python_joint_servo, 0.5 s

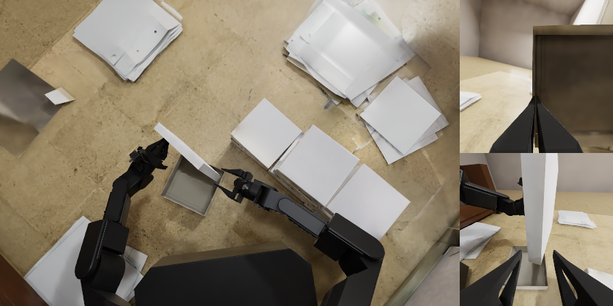R joints -34 36 63 -89 -46 11 2, 456 -43 309, 52 82 -24, 84 -54 -2, 51. L joints 44 -22 -56 39 51 -41 33, 609 116 324, 66 -72 21, -75 -61 25, 2. Camera 386 -62 1416, 13 -2 -99, -14 -99 0
right.servo_j([-0.593, 0.632, 1.106, -1.559, -0.800, 0.187, 0.042])
right.gripper.move(0.051)
left.servo_j([0.769, -0.386, -0.973, 0.675, 0.895, -0.708, 0.576])
left.gripper.move(0.002)

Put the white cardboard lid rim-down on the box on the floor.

right.servo_j([-0.605, 0.596, 1.111, -1.530, -0.799, 0.184, 0.058])
right.gripper.move(0.052)
left.gripper.move(0.001)
